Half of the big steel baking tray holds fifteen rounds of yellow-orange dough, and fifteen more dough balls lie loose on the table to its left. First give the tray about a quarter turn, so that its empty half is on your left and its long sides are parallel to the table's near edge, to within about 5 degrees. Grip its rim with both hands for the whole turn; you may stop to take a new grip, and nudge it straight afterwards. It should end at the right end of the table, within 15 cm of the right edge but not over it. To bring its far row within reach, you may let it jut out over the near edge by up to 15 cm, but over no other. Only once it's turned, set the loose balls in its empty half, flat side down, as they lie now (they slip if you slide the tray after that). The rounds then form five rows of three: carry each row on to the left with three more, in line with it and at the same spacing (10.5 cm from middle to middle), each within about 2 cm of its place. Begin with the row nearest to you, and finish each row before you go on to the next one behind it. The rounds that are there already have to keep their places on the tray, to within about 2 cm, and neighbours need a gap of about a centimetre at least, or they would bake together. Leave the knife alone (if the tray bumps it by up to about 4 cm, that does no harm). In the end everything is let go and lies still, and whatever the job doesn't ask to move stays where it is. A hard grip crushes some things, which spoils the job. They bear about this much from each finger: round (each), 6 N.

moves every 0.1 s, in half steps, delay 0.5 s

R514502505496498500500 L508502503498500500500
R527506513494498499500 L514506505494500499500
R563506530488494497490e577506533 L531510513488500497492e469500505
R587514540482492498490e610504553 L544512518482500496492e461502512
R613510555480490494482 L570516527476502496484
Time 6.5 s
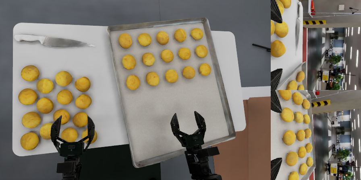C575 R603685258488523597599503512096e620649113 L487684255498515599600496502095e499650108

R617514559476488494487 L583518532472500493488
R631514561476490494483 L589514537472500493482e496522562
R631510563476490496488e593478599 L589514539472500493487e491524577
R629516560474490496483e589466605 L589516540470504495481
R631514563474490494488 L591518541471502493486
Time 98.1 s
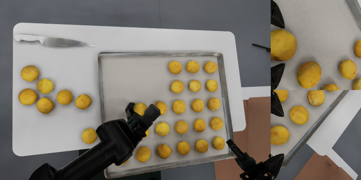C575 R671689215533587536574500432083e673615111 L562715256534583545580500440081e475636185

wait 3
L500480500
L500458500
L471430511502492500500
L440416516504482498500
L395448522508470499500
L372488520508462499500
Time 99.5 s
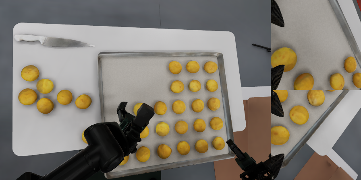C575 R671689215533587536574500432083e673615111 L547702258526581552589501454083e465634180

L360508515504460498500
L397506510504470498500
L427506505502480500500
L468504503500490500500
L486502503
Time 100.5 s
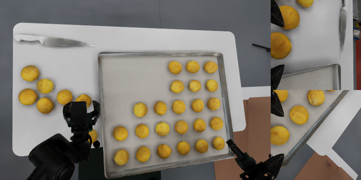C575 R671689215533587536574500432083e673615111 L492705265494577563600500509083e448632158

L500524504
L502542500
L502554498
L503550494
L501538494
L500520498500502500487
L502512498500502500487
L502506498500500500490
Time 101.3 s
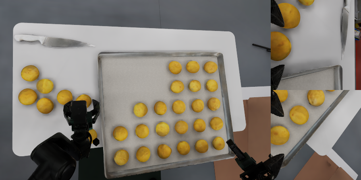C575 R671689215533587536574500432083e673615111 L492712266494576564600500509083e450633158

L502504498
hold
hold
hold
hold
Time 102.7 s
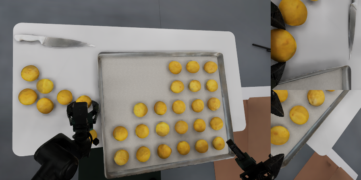C575 R671689215533587536574500432083e673615111 L492715264494578563600500509072e451635158

L498492504
L498492504
L498492504
L498494504
L500496504
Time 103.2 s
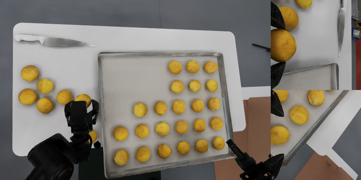C575 R671689215533587536574500432083e673615111 L492702265494577563600500509072e448631158

hold
hold
hold
L516500496500506500500
L533500491500510500500
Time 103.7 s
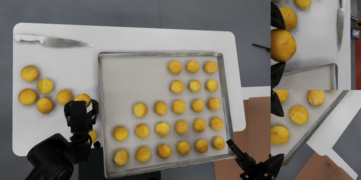C575 R671689215533587536574500432083e673615111 L492701265494577564600500509072e448630158

L576498481500522498500
L609496472500532498500
L636496465500538498500
L642496463500540500500
L638506465500538500500
L630514468500536498500
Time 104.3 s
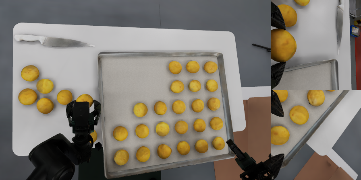C575 R671689215533587536574500432083e673615111 L496701264497577564600500504072e448631159

L582548478498524498500e540530506
L535574489498510500500e533530491
L505576488
L505558490
L503532494500500500512
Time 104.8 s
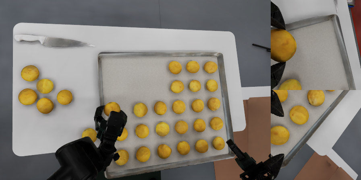C575 R671689215533587536574500432083e673615111 L528701256518576562596500472072e454635163

L503516494500500500512
L504506496498500500509
L504504496
hold
hold
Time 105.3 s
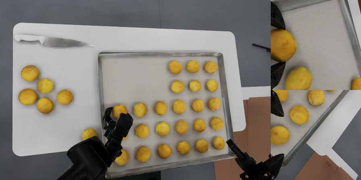C575 R671689215533587536574500432083e673615111 L536714255522577560594500465073e460640163

hold
L500482498
L500464498
L475432510502502498500
L450416517
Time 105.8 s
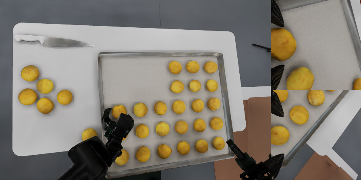C575 R671689215533587536574500432083e673615111 L536715254522577560594500465083e460639163

L405444531504502502500
L380482537504506502500
L360506535
L358506535500502502500
L362506533500504502500
L358506535502504502500e470464481
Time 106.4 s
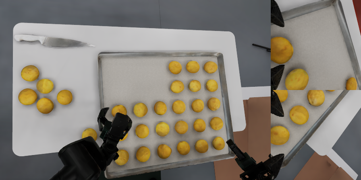C575 R671689215533587536574500432083e673615111 L530703255524577559593499463083e454634163

L364506533e479474486
L367510528498500502500
L400506521
L430502518500500502500
L471502507
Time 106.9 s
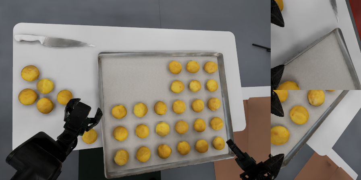C575 R671689215533587536574500432083e673615111 L497703263528576558591499458083e441621159

L488502503
hold
hold
L502512502
L504526504
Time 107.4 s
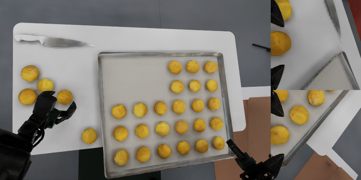C575 R671689215533587536574500432083e673615111 L474705269528577557590500456083e438617158

L504544502
L502554500
L500546496
L501536494
L500520498500500500481
L500512498500500498481
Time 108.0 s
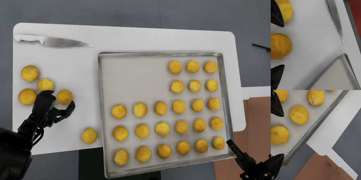C575 R671689215533587536574500432083e673615111 L473708270528577557590500456083e439618159

L500506498500500498485
L498504498500500500494
hold
hold
hold
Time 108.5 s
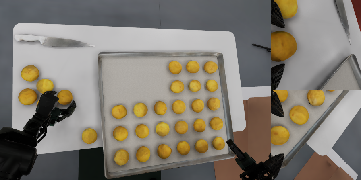C575 R671689215533587536574500432083e673615111 L473716270529577558590500456070e442623160

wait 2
L500500498500500500504
hold
L500500498500500500496
L500498502500500500495
hold
L500496502
L500486502
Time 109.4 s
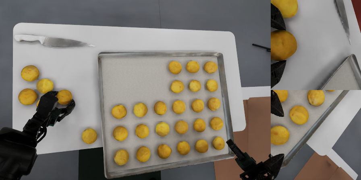C575 R671689215533587536574500432083e673615111 L473717269529576558590500456068e442623160

L500476502
L499446506
L499424506
L499424510
L501438508
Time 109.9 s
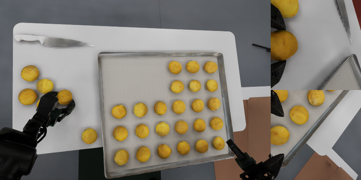C575 R671689215533587536574500432083e673615111 L473717269529577557590499456066e442622160

L502464504
L499484506
L500496502
hold
hold
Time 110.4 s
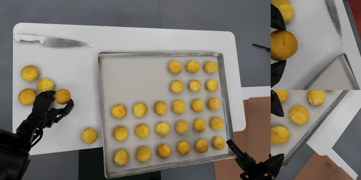C575 R671689215533587536574500432083e673615111 L473704269529577557590499456066e438616158

L500498502
hold
L516498503
L534498505
L577496511500504498500
L607496516
L635494519500506498500
L643494518500508498500
L647494520502508498500
